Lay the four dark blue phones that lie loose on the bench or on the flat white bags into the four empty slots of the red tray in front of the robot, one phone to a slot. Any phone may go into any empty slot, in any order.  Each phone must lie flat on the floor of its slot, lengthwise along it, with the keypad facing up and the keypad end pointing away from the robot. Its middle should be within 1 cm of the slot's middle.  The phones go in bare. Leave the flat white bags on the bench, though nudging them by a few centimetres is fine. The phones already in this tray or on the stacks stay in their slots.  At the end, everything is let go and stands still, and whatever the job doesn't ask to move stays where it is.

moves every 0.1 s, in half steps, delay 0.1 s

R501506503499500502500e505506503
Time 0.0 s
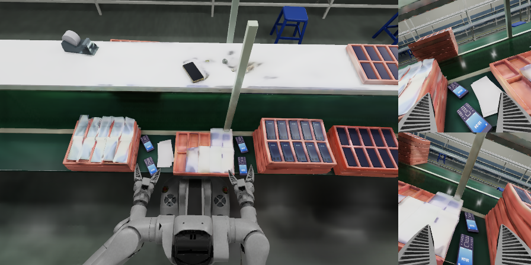C559 R562803370502538593594467512119e538765208 L429802371499537593595530489119e378739231

R503520514500502507500e516526513
R510540528498506513500e530552527
R518558543495508518500e544574546
R521568556491508521500e557590566
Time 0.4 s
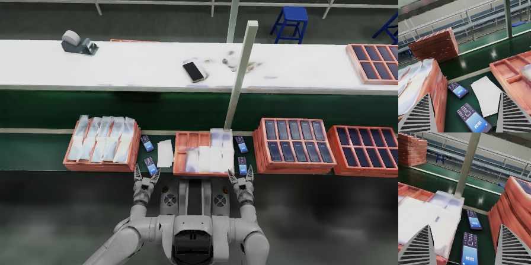C559 R563809373501540592596475510119e542771212 L429802371499537593595530489119e378739231

R525574569490508520500e565594583
R529570576489506517500e570590598
R534560580487506516500e570582608
R540546578487506513500e567568613
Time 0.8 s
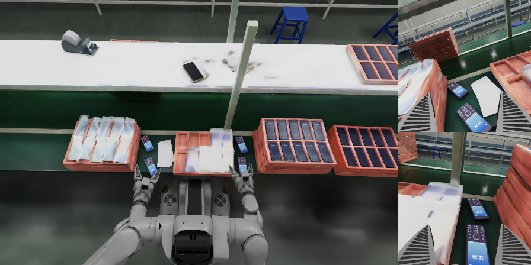C559 R567825385499548588599492506119e554788228 L429802371499537593595530489119e378739231

R540530574487504508500e562552610
R538514563490504505500e554536597
R532502550493502503500e541522577
R522498531496502502500e524512547
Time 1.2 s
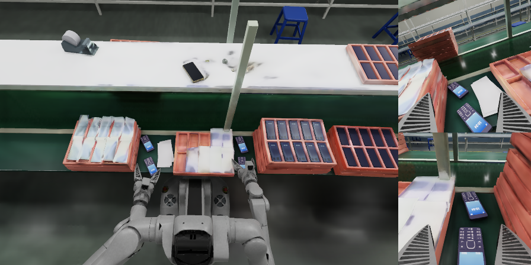C559 R573832398497556583600500504119e565798247 L429802371499537593595530489119e378739231

R512496515e510504521
R506496506
R506498502
R504500501
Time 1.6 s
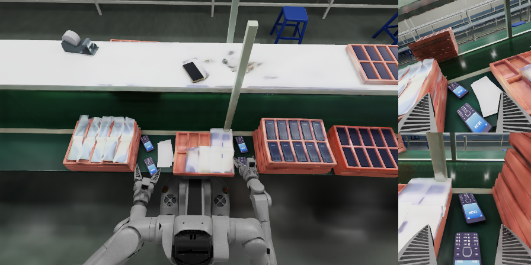C559 R575832401497557582600501503119e568799252 L429802371499537593595530489119e378739231

R504500501
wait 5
R501510503498500499460
R499520504496500499460
R497538508490500501478
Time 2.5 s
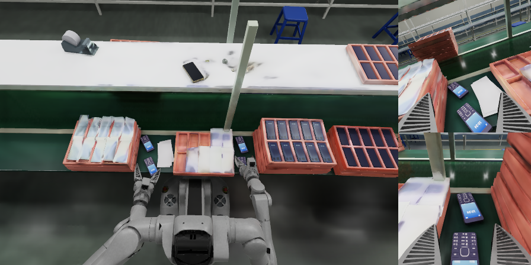C559 R576833401498557582600500502087e568799253 L429802371499537593595530489119e378739231

R497550512486500500500 Le515514481
R495546511488498500500 Le519516479
R493540510493498500500 L494498501
R495532504
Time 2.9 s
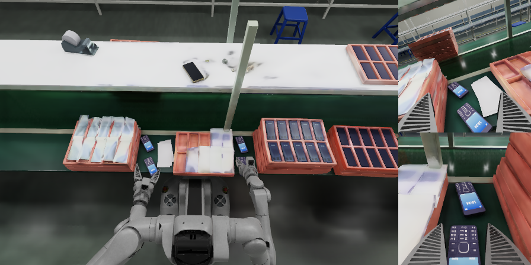C559 R576842402498564577600501502076e569801259 L429802371499537593595530489119e380740229

R496522502e512496493
R496510502503500499467e511496490 Le514512485
R495508497500498500467 Le514512485
R493506496500498500485
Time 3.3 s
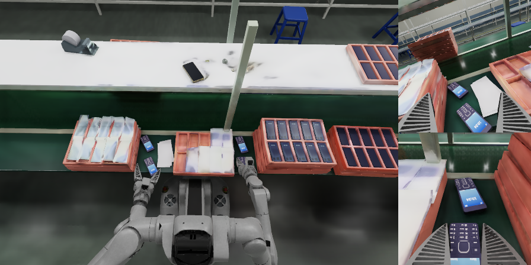C559 R576845404498564577600500502056e570800259 L429802371499537593595530489119e381741228

R495506497498500499491
R495506497497500501491
R495506497499498502491
R492494497 L501504503500498500460
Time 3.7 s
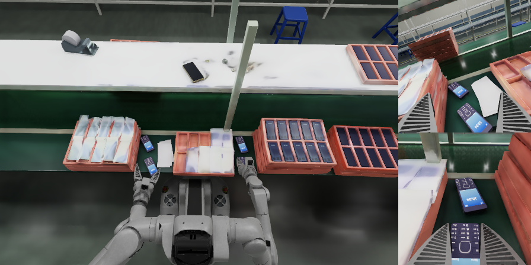C559 R576845404498564577600500502053e570800259 L429802371499537593595530489119e381742227

R488484497 L499506504499496497460
R484456499503500499490 L495508511501492496480
R482432505 L494516513499490494500
R485450505 L495510511499494497500
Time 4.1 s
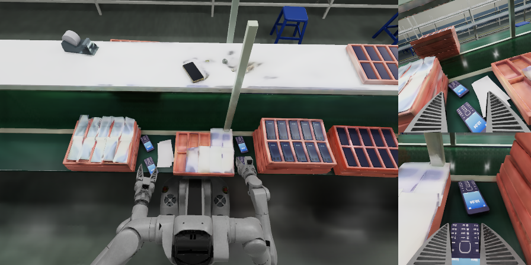C559 R574841403498564577600500503053e569801260 L429804372496538593596528493076e382746228

R478454512504502501490 L493512514501492496500
R466446516 L492522516500486493500
R459448516504500501490e494506532 L492516519502486494500
R452460526506500502490e494504527 L491514521502488494500
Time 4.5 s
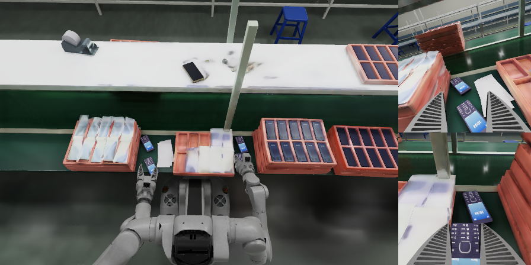C559 R569831404499563578600500501053e565803265 L427807375490538592597525500076e383755231

R446472532506500499490 L490520522500486493500
R439474534507500500490 L490522522500484493500
R442480534507502500490 L489518524501484491500
R438486536506502502490 L489520524501484491500
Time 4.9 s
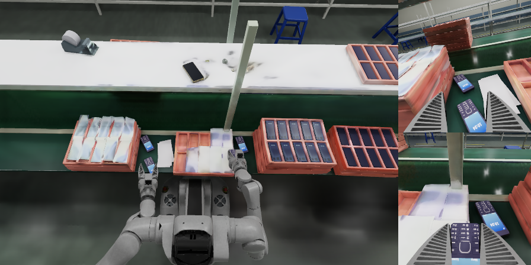C559 R558827409499560580600500501053e561804271 L426812378483539591598520510076e388766235

R436486539506500502490e486502529 L490520522501484491500e551564507
R438486541506502502490e490502529 L490520522501484491500e560564503
R440486540507502500490 L487522523498484492500
R436486539507500500490 L487522523500484493500
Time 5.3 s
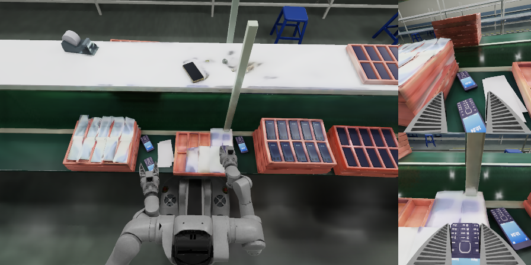C559 R545826416500558581600500501053e557804275 L424816382476540588597514520076e397778237

R438486541506502502490 L490520522501484491500
R438486541506502502490 L490520522501484491500e571550508
R436486539506502502490e475498531 L492520523501484491500e580550505
R436486539506502502490 L492528519498484489500
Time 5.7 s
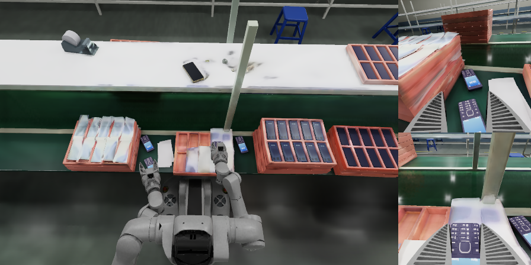C559 R532825423500555583600500500053e550804281 L422821387468541585595510531076e407787240

R436486539507502500490 L491526521499484490500
R438486541507502500490 L493524522499484490500e568534520
R436486539506500502490 L494528524498486492500e572532521
R436484539506500502490 L494534524495488490500
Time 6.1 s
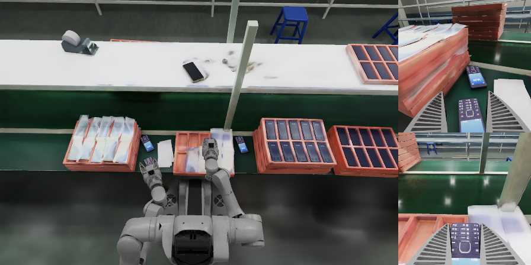C559 R519824430501553585600500499053e544803286 L420826390461544581591504541076e419794244

R436484539506502502490e445486522 L492534526495490490500
R434488538506502502490e440484518 L491532525495492492500
R427494531505500503490 L493530522494494494500e546516525
R441494528 L495524518495496497500e545512520
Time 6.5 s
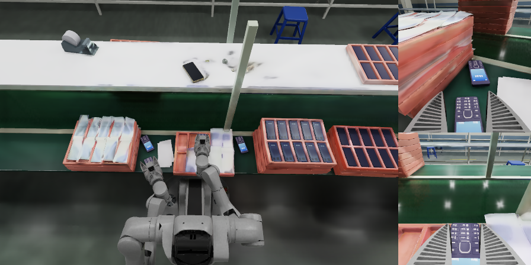C559 R507824437502550586600499498053e536801290 L418833395459549577589501546076e427799250

R464492522 L498516511496498495500
R472492517504500501490 L495514508
R473496516 L497514508497498498500
R474498514e477492502 L500512507e518504512
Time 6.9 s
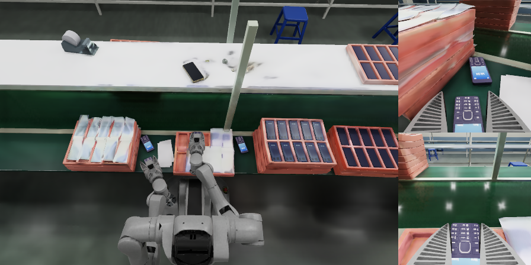C559 R499825441502549587600500498053e531799293 L417836397459552575588501548076e432800252

R480496513e478492500 L500510507
R477496509503500502490 L498510503497500498500
R486494510 L495506504
R484494506 L499504504
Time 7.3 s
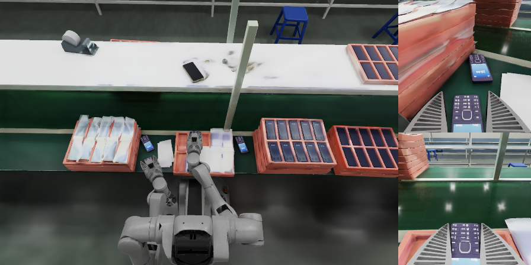C559 R496825443502548588600500497053e528798294 L417838398459554574588501548076e434801254

R486494507 L501506503
R486496507 L501508503
R486494507 L499506504
R490492505 L499502504499500497500
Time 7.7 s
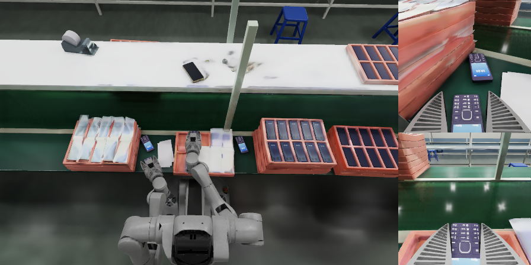C559 R494826443502548588600500498053e527798294 L417839399459554573588502548076e434801255

R492492505
R493492503
R493492503
R496490502
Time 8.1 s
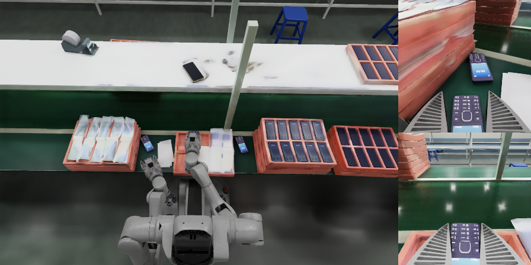C559 R494826444502548588600500498053e527798295 L417839399460555573588501548076e434801255

R496490502
R496494502
R497496501
hold
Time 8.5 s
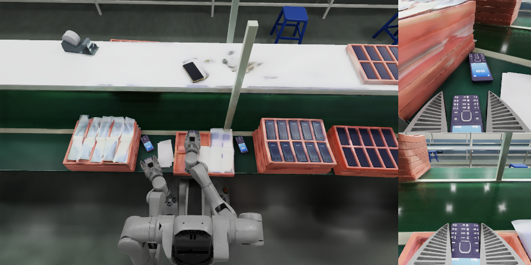C559 R493826444502547588600500498053e527797295 L417839399460555573588501548076e434801255

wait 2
R501510503 L499506502
R502518504498498499490 L499510502
R502526501 L498514503498500499500
R502528497 L497518505
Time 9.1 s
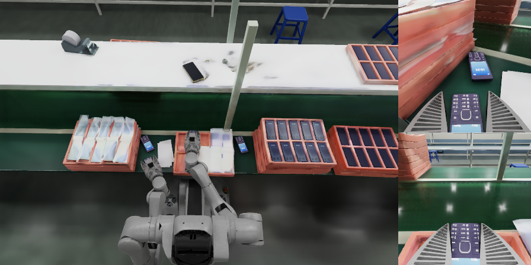C559 R493827444502548588600500498053e527798295 L417841400460555573588501548076e434802256

R502530494 L498520506
R499534490 L497520505498498499500
R500534488 L495514504
R500530488 L498510503
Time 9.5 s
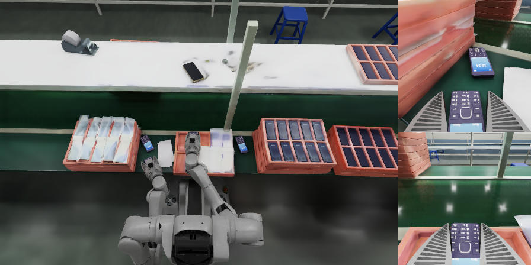C559 R493831444502547588600500498053e528798294 L417845400460557572588501548076e434802257

R501520491498498499519 L499504502500500500468
R502514494498498499519 L499500502500500500468
R501510496498500499513 L499500502500500500485
R501510496 L500500500500500500489
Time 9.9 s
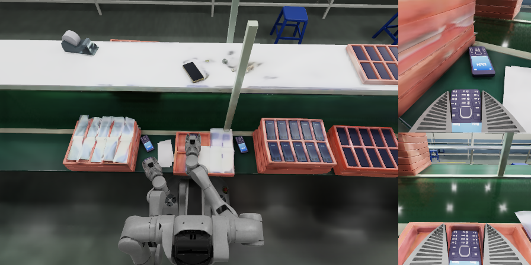C559 R493833444501547588600499499068e529799293 L417846401460557572588501548055e434802257

R501510496 L500500500500500500489
R501508496 L500500500500500500489
R501506496
R504494498 L503494499500502500490
R506482499 L504486501502504501490
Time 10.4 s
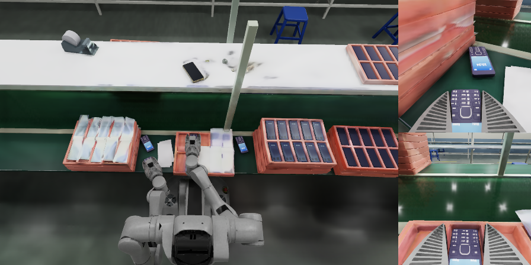C559 R493834443501548588600499499069e529799293 L417845401461557572588500548055e434802257

R529466500498498499500 L509472501504510501490
R550456500 L516462498504514501490
R568472502497498501500 L517460497505514503490
R570496498497496501500 L522462500505514503490
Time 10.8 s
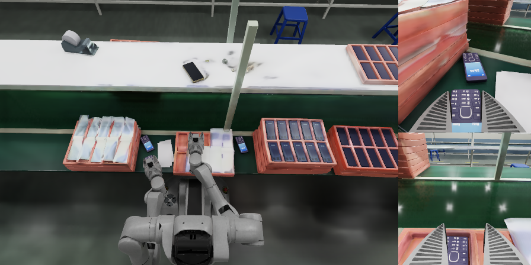C559 R500827443500548588600499500069e532800294 L419839401466555576591499541055e431801255

R574504496498496499500 L524464499505514503490
R574506496496496499500 L535468501506514502490
R576506497496496499500 L542472501504516501490
R573504498497494498500 L543474504504516501490
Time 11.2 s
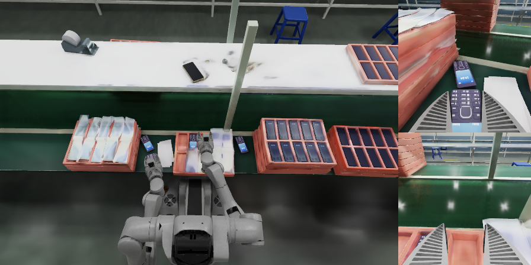C559 R514827443498550587600500503069e541802293 L425832402473551582595499532055e427800252

R573506498496494499500 L547480505505514503490
R575504499 L554488504505512503490
R573504498498496499500 L548486507505512503490
R572506497496494499500 L548490507506512502490
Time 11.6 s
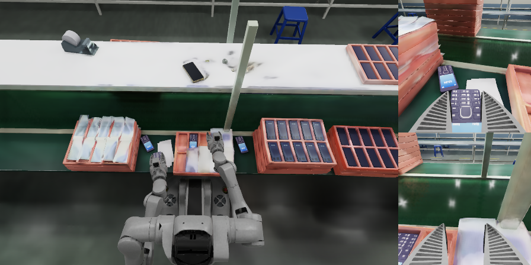C559 R529827443495551586600500506069e551803294 L436828403481548585597499522055e424799252

R577504495 L549490508506510502490
R573502498498496499500 L551494507503510502490
R572504497497496498500 L549492508505510503490
R576504497496496499500 L550488511506510502490
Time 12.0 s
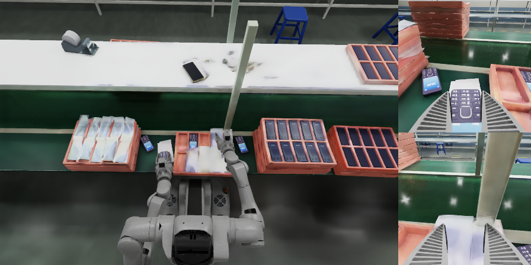C559 R543827443492553584600500510069e562802294 L447827404488546588599499514055e422799253

R573504498 L550490511506512502490
R576506497497496498500 L548490510505510503490e486502517
R574504496496494499500 L549492508505510503490
R577500500 L548490510506510502490
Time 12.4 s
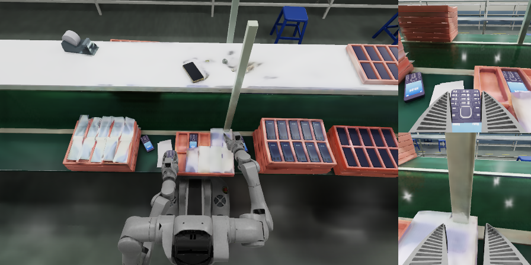C559 R557828442489555583599500513069e572800294 L458826406494543590600499507055e421800256

R572510499496498499500 L544494510506508502490
R560520499496496499500 L537496510506506502490
R555518500496496499500 L531496508503506502490
R540510500 L520496506
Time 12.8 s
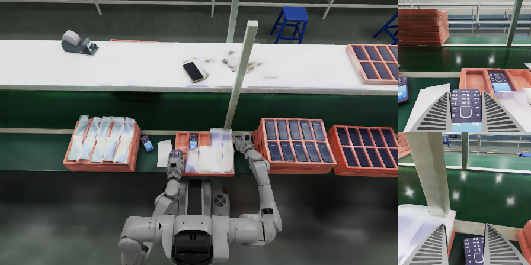C559 R570831442487558580599500516069e581797294 L467826407499541591600499501055e420800259

R522512503498500499500 L514498504
R511518502497500501500 L515502503502502501490
R506520502496500499500 L513500502
R507512504 L511496502502502501490
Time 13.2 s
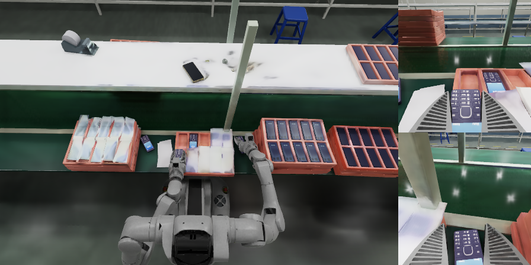C559 R575836441487560579599501516069e584795294 L470826407501540591600500499055e421801261

R506506506 L509496504
R504504505498500499500 L507498504
R501506503 L505498503
R501504503 L506498502502502501490
